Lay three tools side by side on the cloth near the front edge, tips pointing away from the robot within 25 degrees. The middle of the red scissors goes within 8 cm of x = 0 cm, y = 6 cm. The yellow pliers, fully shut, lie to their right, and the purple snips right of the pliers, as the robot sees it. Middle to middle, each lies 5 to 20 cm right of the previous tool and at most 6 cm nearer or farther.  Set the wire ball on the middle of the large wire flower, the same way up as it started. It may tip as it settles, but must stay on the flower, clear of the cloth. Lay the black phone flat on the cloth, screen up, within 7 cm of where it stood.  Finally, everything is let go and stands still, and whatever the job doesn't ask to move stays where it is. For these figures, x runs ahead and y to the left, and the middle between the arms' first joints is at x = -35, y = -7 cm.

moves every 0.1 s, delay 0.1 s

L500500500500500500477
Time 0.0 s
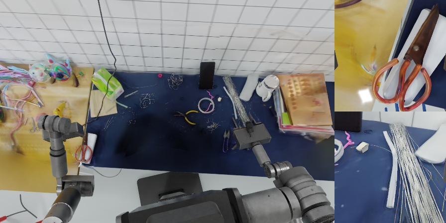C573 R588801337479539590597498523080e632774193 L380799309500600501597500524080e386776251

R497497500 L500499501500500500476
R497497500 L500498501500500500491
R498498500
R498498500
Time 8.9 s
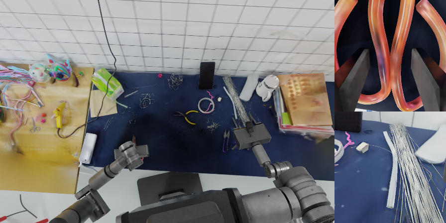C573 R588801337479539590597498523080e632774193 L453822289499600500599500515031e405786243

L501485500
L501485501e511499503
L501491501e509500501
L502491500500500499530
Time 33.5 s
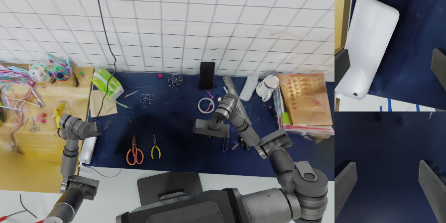C573 R547810313493600494598506481045e608781291 L400800310501600500598499522061e390777253

R571495498505507494500e551497484
R543496498503504496500e532497489
R518499498e513498495
R504500500
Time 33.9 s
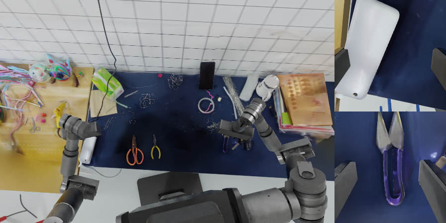C573 R572808313500600500596500473045e627781286 L400800310501600500598499522061e390777253

hold
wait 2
R500506497
R499512495
R498514494
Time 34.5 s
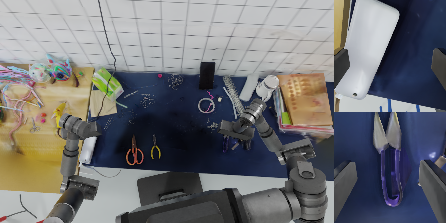C573 R572809312500600500596500473045e628781285 L400800310501600500598499522061e390777253

R498513494e511499496
R499510495e512496500
R502510498
R501513498500499500500
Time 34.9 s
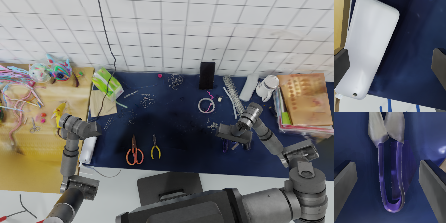C573 R571815310500600499596500473045e631782282 L400800310501600500598499522061e390777253

R500513497
R501511498
R501510499
R501508499
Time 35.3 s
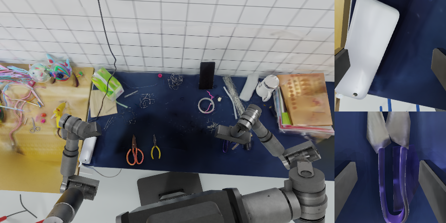C573 R571819310499600500597501474045e633782280 L400800310501600500598499522061e390777253

R500506499
R500505500e504498502
R500504500e505497502
R502503499500500499460
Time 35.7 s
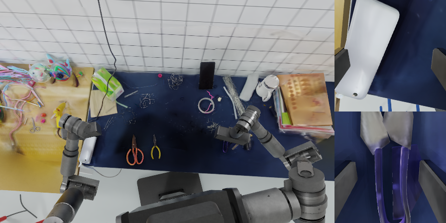C573 R571822309500600499597500474045e634782279 L400800310501600500598499522061e390777253

R501500501500500500460
R500500501500500500475
R500500500500500500480
R500500500500500500480
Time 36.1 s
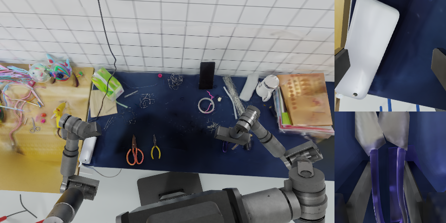C573 R571822309500600499597500474020e635782279 L400800310501600500598499522061e390777253

R500500500500500500480
R500494500
R500488500
R499485501
R499488501
R499488501
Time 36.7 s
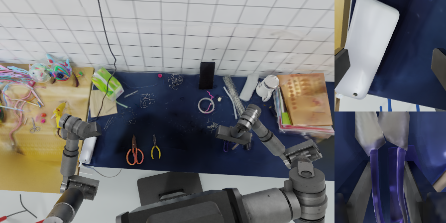C573 R572818309500600499597499474020e634781281 L400800310501600500598499522061e390777253

R500486501
R499485501
R499491501e502493511
R499497501e505494508
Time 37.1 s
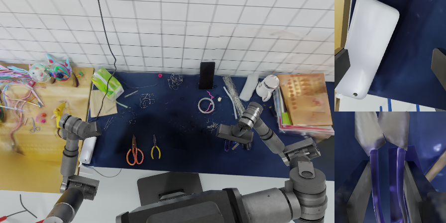C573 R572813309500600499597500474020e632780284 L400800310501600500598499522061e390777253

R501500501
R500500500
hold
R489501501500499501490e492501504
R459504501498495503490e471502515
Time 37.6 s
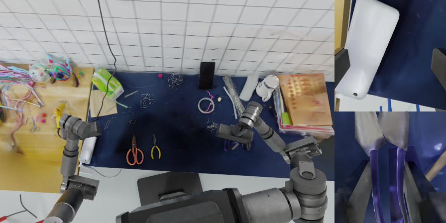C573 R571812309500600499597500474020e631779287 L400800310501600500598499522061e390777253

R424506500496489505490e445501528
R397504496496484505490e423495536
R387501491498481502490e411486538
R392499487501480499490e408476535
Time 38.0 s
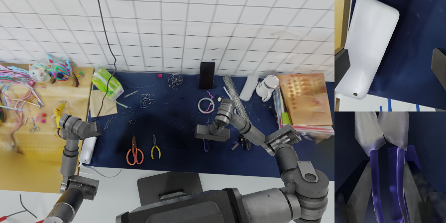C573 R539815308495600493599504490020e610778297 L400800310501600500598499522061e390777253

R407498486505482498490e417471526
R430497488506486497490e434472517
R459498492505491497490e458480509
R483498497503496499490e482491503
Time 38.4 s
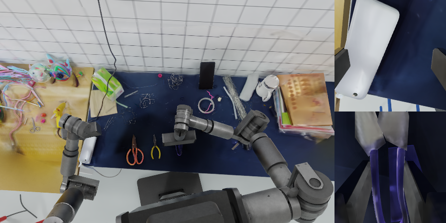C573 R506815304499600498599501512020e581769307 L400800310501600500598499522061e390777253

R496499499
hold
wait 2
R500505500
R500510500
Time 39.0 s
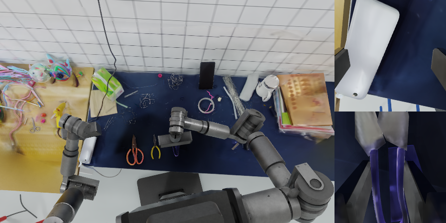C573 R503815303500600500599500514020e577767307 L400800310501600500598499522061e390777253

R501511499e499514485
R501511499e498516482
R500510496
R500507498
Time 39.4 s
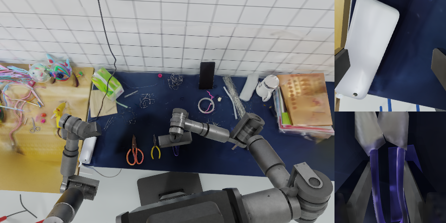C573 R503819304500600500599500514020e578771303 L400800310501600500598499522061e390777253

R500505499
R500504499e498507490
R500502500499500500520e497507490
R499501498499501500520
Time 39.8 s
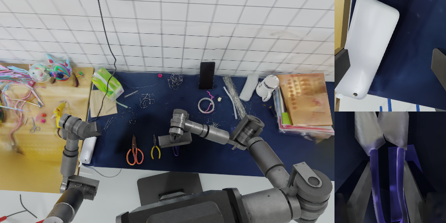C573 R503821304500600500599500515024e578773301 L400800310501600500598499522061e390777253

R500501499500500500512
hold
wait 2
R500494500
R500488500
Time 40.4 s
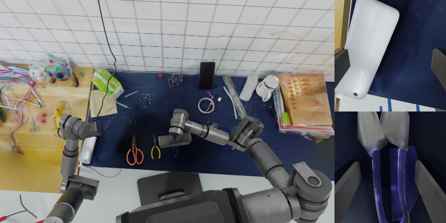C573 R503821304500600500599500514039e577773300 L400800310501600500598499522061e390777253

R499485500
R499485500
R499491500
R499491501500500500540
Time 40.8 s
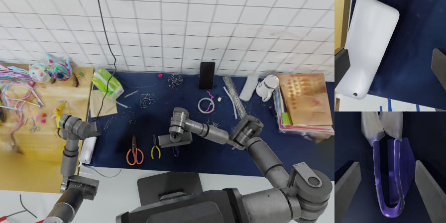C573 R504817303500600499599500514039e576772301 L400800310501600500598499522061e390777253

R500488500500500500540
R499485500500500500521e493498499
R499488500e494499498
R498494499
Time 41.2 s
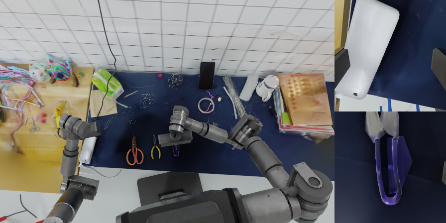C573 R504811303501600499599499514079e574771301 L400800310501600500598499522061e390777253

hold
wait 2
R497500507501503501500e500500500
R489500525504509502500e495496502
R481500549508517503500e490492504
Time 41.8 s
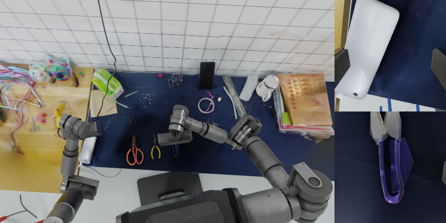C573 R502811306500600501599500511079e572770301 L400800310501600500598499522061e390777253

R477498571511523503500e484487506
R480497586513527503500e481484507
R488495595516528503500e479481507
R499494598517527501500e479480507
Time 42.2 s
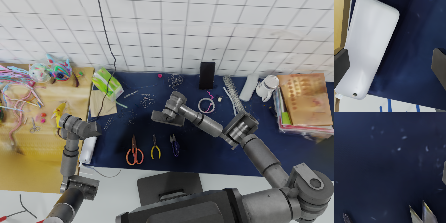C573 R495811338499598520597506476079e566765304 L400800310501600500598499522061e390777253

R508493593517526499500e477478506
R515492582516523497500e478479505
R519492568514518496500e480480504
R519493553512513496500e484484502
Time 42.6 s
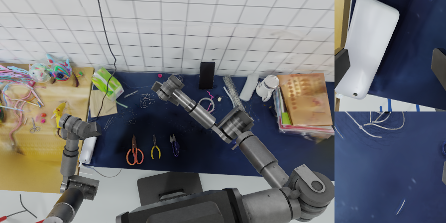C573 R499808376513590542582514445079e558757306 L400800310501600500598499522061e390777253

R516495537509509496500e489488501
R509497520504505498500e493492501
R503498507e497497500
hold
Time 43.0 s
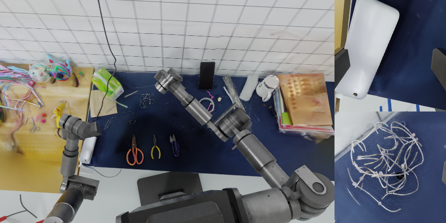C573 R505807390522584549576517438079e554752307 L400800310501600500598499522061e390777253

hold
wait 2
R501505504
R502511506500499500500
R503512507
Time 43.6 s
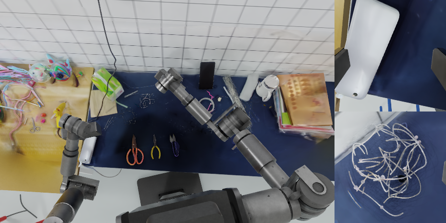C573 R505808391521584550576517438079e553752307 L400800310501600500598499522061e390777253

R503512507
R504512507
R504512507
R503507504
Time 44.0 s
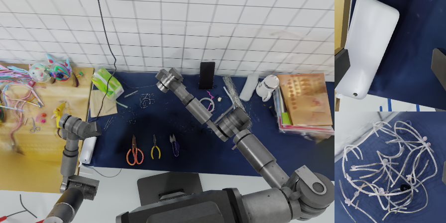C573 R506813394521584550577517438079e553752307 L400800310501600500598499522061e390777253

R502507504
R502509506
R503509505
R503507504
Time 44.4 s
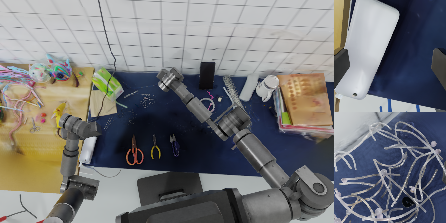C573 R507816396521584550577517438079e553751307 L400800310501600500598499522061e390777253

R502505503
R501504503e496501496
R500502502500499500495e497501496
R498502498500499500495
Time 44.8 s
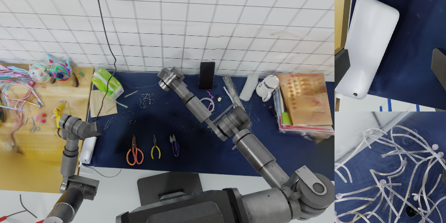C573 R508818398521584550577517438078e552751307 L400800310501600500598499522061e390777253

R500501499500500500494
R500501500500500500494
R501500500500500500494
R501500500500500500494
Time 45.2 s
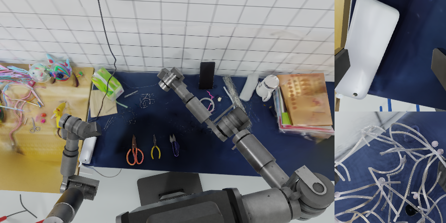C573 R508818398521584550577517439070e552751307 L400800310501600500598499522061e390777253

R500500500500500500494
R500500500500500500494
R500500500500500500495
R500500500500500500507
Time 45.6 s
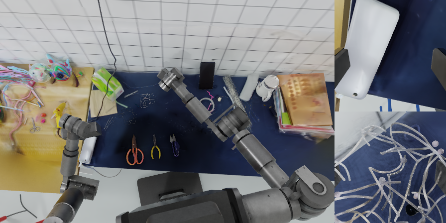C573 R508818397521584551577518439068e552751306 L400800310501600500598499522061e390777253

R500494500
R500488500
R500486500
R500485501
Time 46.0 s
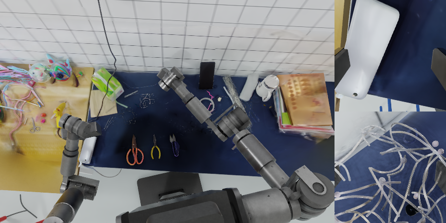C573 R508815397521584550577517439068e552751307 L400800310501600500598499522061e390777253

R500486501
R500486501
R500486500
R500485501
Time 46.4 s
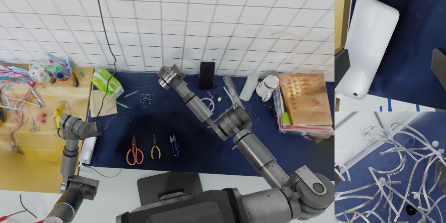C573 R508810397521584550577517439068e553750307 L400800310501600500598499522061e390777253

R500485501
R499489501
R499496501
hold
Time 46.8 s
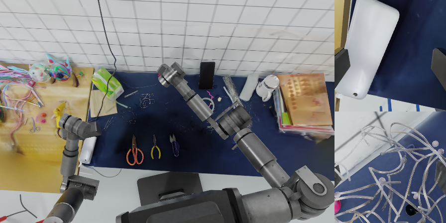C573 R508805397521584550577517439068e553749308 L400800310501600500598499522061e390777253

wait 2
R499500499e500500500
R494501497498496500500e500500500
R488503495497491499500e500500500
R482505492496488499500e500500500
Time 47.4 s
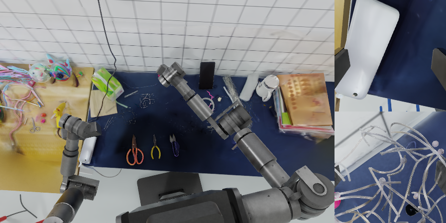C573 R506806396519585549580516442068e553749308 L400800310501600500598499522061e390777253

R477505489495485499500e499500499
R473505486494482499500e499501499
R468506483494478500500e500501499
R464506481494475500500e500502499
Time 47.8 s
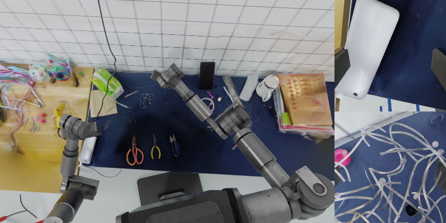C573 R496808391508589546592511463068e553749308 L400800310501600500598499522061e390777253

R463505478495474500500e499500499
R462503475495473500500e499500500
R460502473496471501500e499500499
R460501472497470502500e499501499
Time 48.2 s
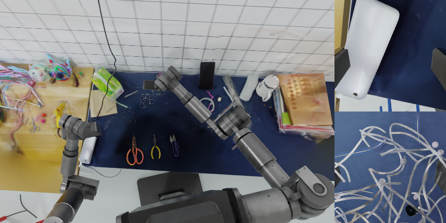C573 R479810381490592538599510503068e553750308 L400800310501600500598499522061e390777253

R461500470498470502500e499500499
R462498468499470502500e498499500
R464496467500470503500e499500500
R466494468500471504500e499500499
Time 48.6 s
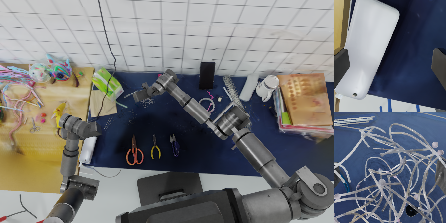C573 R463809368472592526587514547068e552750308 L400800310501600500598499522061e390777253

R468493469501473505500e498500499
R470492470502475505500e499500499
R474493471502477505500e499500500
R477492473502480505500e500500500
